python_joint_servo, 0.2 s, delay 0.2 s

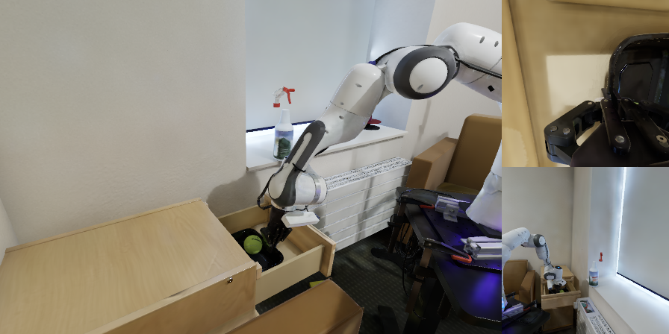R joints 7 66 -2 -96 56 166 -6, 628 34 -142, 17 19 -97, 66 71 26, 10. Camera 509 762 486, 24 -89 -39, -97 -26 0
arm.servo_j([0.125, 1.152, -0.032, -1.667, 0.972, 2.905, -0.100])
arm.gripper.move(0.010)

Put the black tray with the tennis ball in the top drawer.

arm.servo_j([0.115, 1.168, -0.018, -1.659, 0.987, 2.927, -0.116])
arm.gripper.move(0.036)
